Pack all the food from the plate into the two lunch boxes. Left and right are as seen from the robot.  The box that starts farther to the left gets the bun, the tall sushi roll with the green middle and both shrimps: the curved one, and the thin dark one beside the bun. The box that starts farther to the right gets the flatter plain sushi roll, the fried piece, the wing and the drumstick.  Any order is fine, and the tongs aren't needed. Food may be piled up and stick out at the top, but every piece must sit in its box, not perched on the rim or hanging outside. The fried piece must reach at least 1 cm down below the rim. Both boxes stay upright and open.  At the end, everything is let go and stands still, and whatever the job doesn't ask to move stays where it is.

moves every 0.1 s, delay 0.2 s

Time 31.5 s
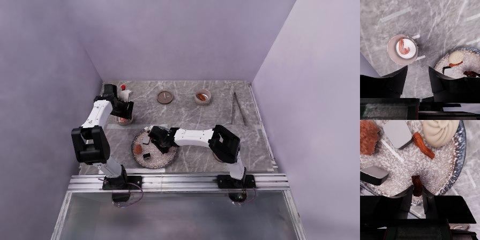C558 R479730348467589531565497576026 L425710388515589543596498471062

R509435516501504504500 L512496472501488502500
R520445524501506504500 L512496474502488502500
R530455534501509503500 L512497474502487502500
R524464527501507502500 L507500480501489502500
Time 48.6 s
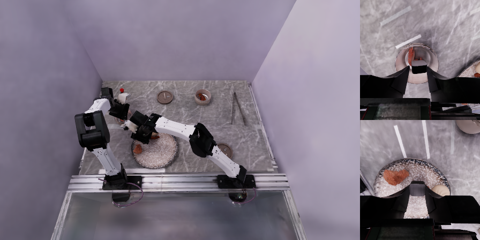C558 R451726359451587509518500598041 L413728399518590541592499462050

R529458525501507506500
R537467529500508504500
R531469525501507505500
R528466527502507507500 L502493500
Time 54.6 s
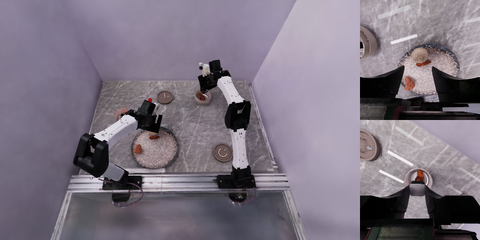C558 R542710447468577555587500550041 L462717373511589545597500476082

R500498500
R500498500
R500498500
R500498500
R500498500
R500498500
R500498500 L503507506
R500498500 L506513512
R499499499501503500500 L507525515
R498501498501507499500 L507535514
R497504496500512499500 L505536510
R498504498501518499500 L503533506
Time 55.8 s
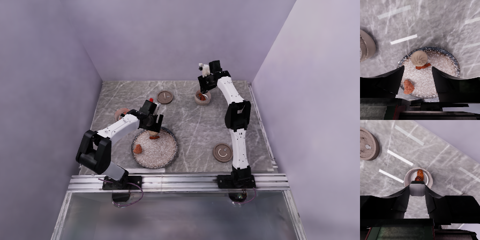C558 R542712446468578554587501550041 L463721375511589544597500476082

R496506498501519500500 L502525505
R495509498501520500500 L503519505
R497512500501518500500 L502512505501501499494
R499515502501516499500 L501508503500501500494
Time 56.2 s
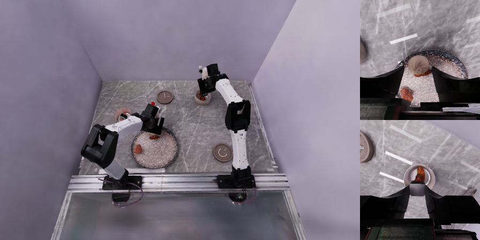C558 R542716443477580555592500538041 L464730376511589544597500476082

R501513504501512499500 L501506502499501500487
R500510505501509499500 L500506500499501500487
R500506505501506500514 L499506499498501501487
R500506503500505500510 L499505499498501501487
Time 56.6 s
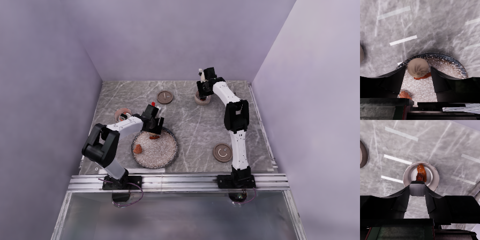C558 R541721443483581557596500529041 L464731377511588546597500476070

R500507502500504499508 L499505498498501501487
R500507501499504499500 L499503499499500501487
R500498501500503499500 L499492499499500500487
R500488500500503499500 L499482499499500500487
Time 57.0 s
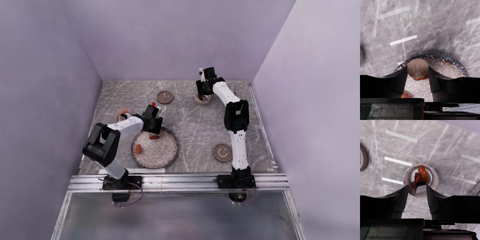C558 R541720444483580558596500527051 L464732378511589545597500476056

R500470500501503499500 L499463499499500500487
R499452500502502500500 L499445500499500500494
R493453494503500500500 L491438506501498499494
R488466484501499500500 L481440508502496499494
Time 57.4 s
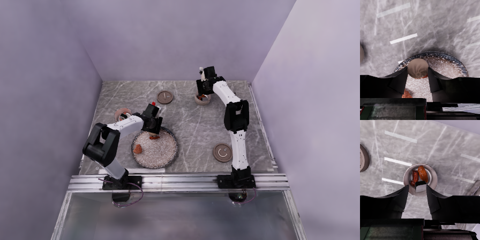C558 R541717445484579559597500526051 L464729377510590543597501476055

R485482475498497499500 L472451505500494500504
R482491473497497499500 L461467507498492501500
R483495474498497499500 L457476510498491501500
R485496476498497499500 L455481513499491500500
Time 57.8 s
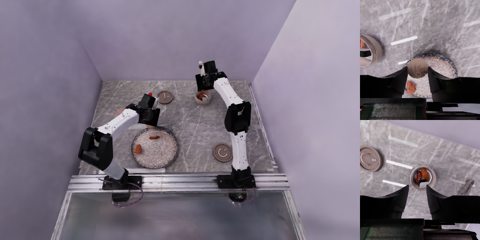C558 R538705442482576562596500529051 L461714381510588546598500479055

R489495483 L466484510500493500500
R487492487502498500500 L468486513501494500500
R486494486502498500500 L467490515500494500500
R483497483501497500500 L461491519500492499500
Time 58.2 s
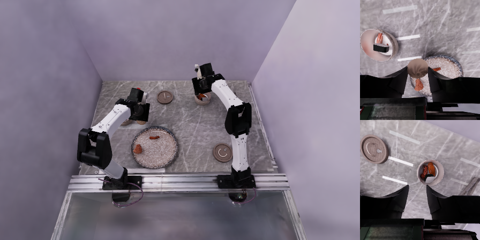C558 R533705435479578559594500533051 L447711385504589545599501490055

R485495488502498500500 L466492516500493499500
R485495489502498500500 L467494515501493499500
R487496489502498500500 L467494516501493499500
R487497488502498500500 L464495519501492499500
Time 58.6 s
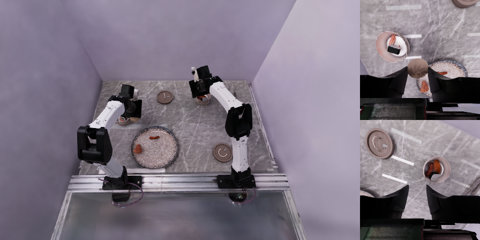C558 R528705429477578558593500538051 L435711390500590544600501499055

R490496491 L469494518502493499500
R489496492502499501500 L473495515502494500500
R491496493502499501500 L478494514503496500500
R491497493 L479492517504496499500
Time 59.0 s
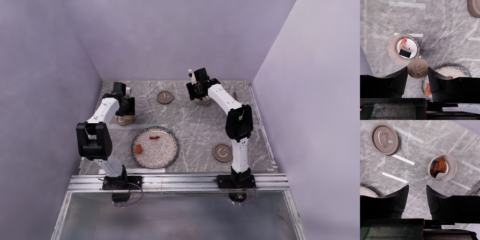C558 R524706425475578557591500541051 L425713393496590542600501507055

R491497493502499500500 L479492517504496499500
R492496495 L482491515504496499500
R493496495 L486491514504497500500
R495496496 L489491512504497500500
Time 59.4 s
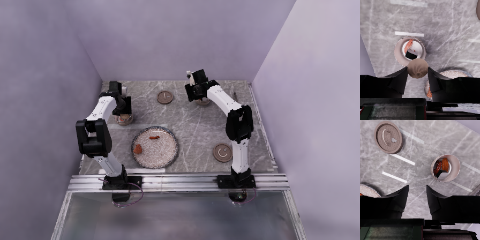C558 R522706423473578557590500543051 L421714395495591542600501510055

R496496497502500500500 L488491512504497500500
R496497496 L488491512504497499500
R496497496 L486491513504497500500
R495497496 L487491513505497500500
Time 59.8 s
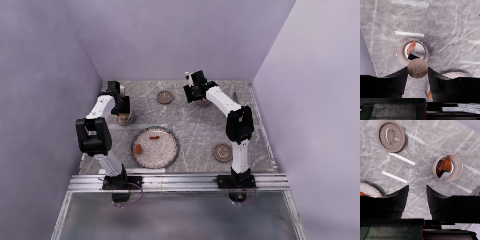C558 R521706422472578557590500544051 L418714397494591542599501512055

R495496497 L491491511505498500500
R497496499 L493490509504498500500
R499496500 L494490508504499500500
R500496501 L495490507504499499500
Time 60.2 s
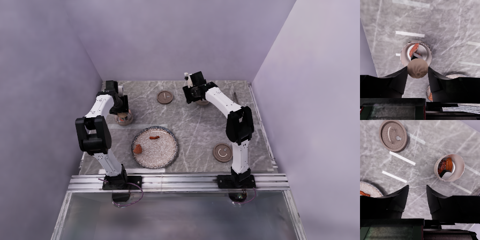C558 R519706420472577557589500545051 L416715398493591542599501513055

R501497501 L495490507504499499500
R500497501 L495490507504499499500
R500497500 L496490507503499500500
L498492506
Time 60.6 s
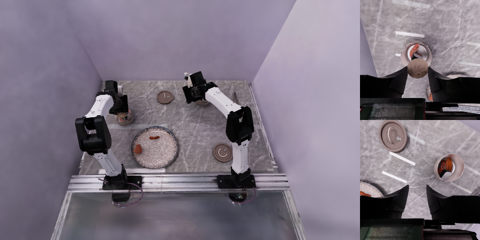C558 R520706421473577557590499544051 L415714398493590543599501514055

L500495503
hold
L501501498
L501501498
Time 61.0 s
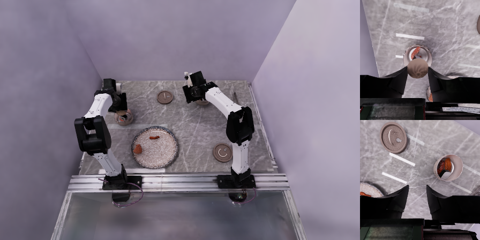C558 R519705421473577558590499543051 L414712400493589545599500514055

L500501498
L500501498
L500502498
L501501498
L500501498
L500501498
L500501498
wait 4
L500502501500504500500
L501503503500508500500
L502506506500515500500
L502508508500519500500
L502510511500523500500
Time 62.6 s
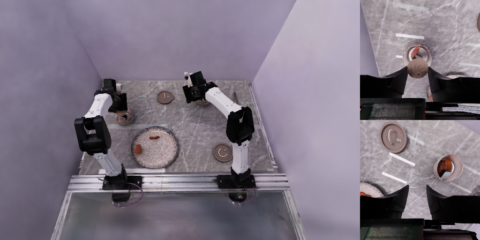C558 R519705421473577558590499543051 L415712400495589545599501511056

L502509514501525500500
R491502491500500501525 L503510515502525500500
R482502483500500501525 L504512513502524499500
R472502473501500501520 L504515510502519499500
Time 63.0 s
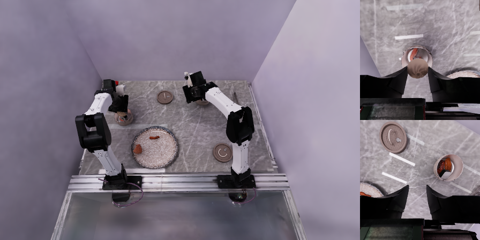C558 R519705420473577558590499543055 L415716402503591542600500492056

R465496470503501502500 L503516510503515499500
R469492475505502502500 L502513510504510500500
R472490478505504503500 L501514509503507500500
R474492480505505502500 L501517505501505499500
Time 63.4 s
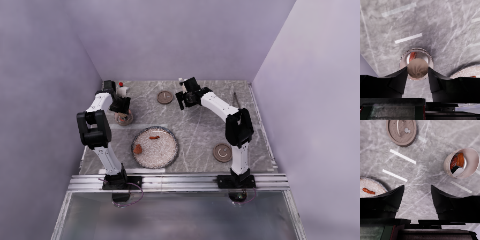C558 R511709411472578555589499546078 L415721403511591540597499475056

R475495478504506502500 L501520503500503499500
R472497475504505502500 L501519501500502499514
R471497474504505502500 L500518499499501500510
R472496475504506502500 L500517498498501500507
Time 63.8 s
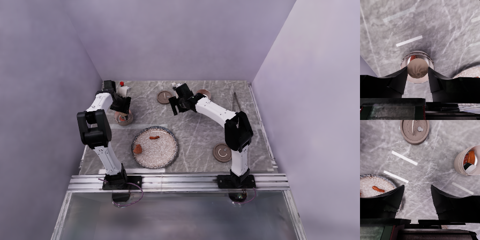C558 R500708400471576558589499546078 L416721406513589543596500471057

R472495476505506502500 L500511499
R472496475505506502500 L499506500
R474496476504506502500 L499505500
R473496475504506502500 L500499500
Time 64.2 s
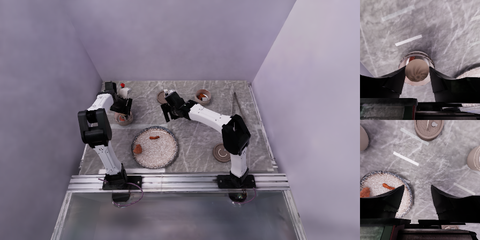C558 R491709392470575559589499545078 L416724405513590541596499471065

R473497476504507502500 L500492499
R473498477504507501500 L500486499
R471500477504507501500 L500475500
R470502477503507500500 L500464501
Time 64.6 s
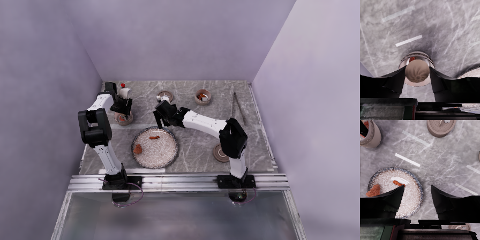C558 R482709381469573561590500544078 L416725405513590541596500471065

R472507478502507498500 L500457502
R473512477502507497500 L501455494
R475513476502506496500 L503454485501500499500
R476512476502506496500 L503453480
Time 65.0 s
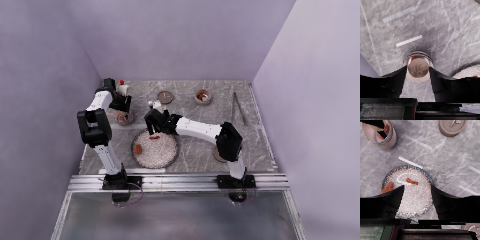C558 R471706371467570564590503543078 L415718407513590542596500471065

R475511476502506496500 L504457474504500499500
R475512476502507496500 L504464471506500499500
R477513477503507496500 L505475468505501498500
R478516476503507496500 L507485463504501497500
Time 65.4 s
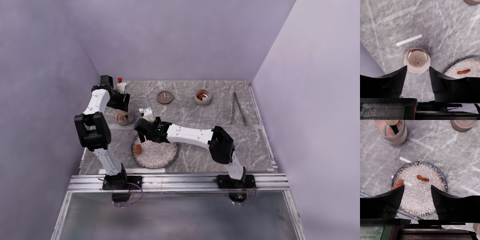C558 R461707362467569565591503542078 L416710402513590542596500471065

R479517476503506495500 L507491464505501497500
R484515482503506495500 L507493469505501498500
R487515484503506495500 L507491472507501498500
R491515488503506494500 L506489478509501498500
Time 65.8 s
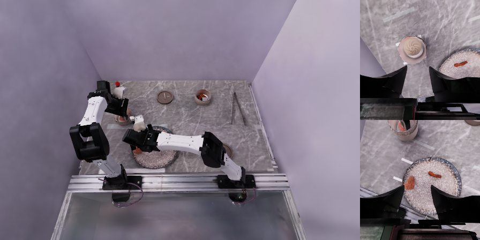C558 R450709352467567566591504541078 L417707390514589543596499471065

R492514491503506494500 L505492478508501498500
R495515492503505494500 L505492481507501498500
R500515494503504494500 L504492486507501498500
R503514496503504493500 L505494488506501498500
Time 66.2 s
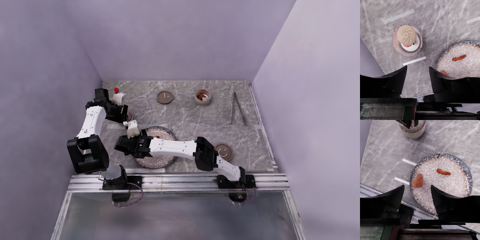C558 R444710346468567567592505539078 L418707381515587547596499471065

R502512499503504494500 L504495490505501498500
R501511501503504495500 L504494493504501499500
R504513501503503494500 L504493494504501499500
R504513500503503494500 L504494494504501499500
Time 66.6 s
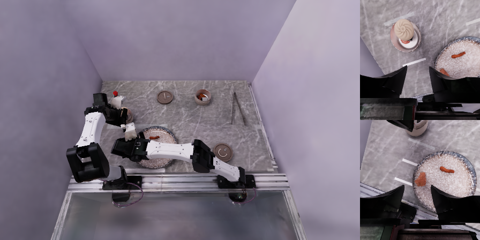C558 R442711343469567568592505538078 L419707377515585550596500471065

R503512500503503494500 L504495492504501498500
R502512500503503495500 L503494492504501498500
R504512501503503494500 L503494495504501498500
R506513502503503494500 L503494498503501499500
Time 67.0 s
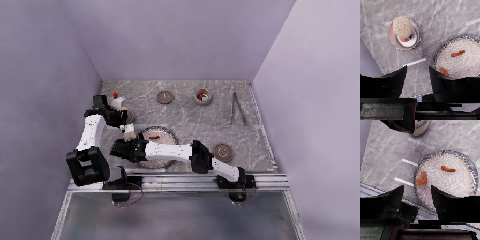C558 R441711342469567568593505537078 L419707374516585551596500471065

R506512504504502494500 L504495500503501499500
R506512504504502494500 L503495500
R506512504503502494500 L503495500
R506511504503502494500 L503495500
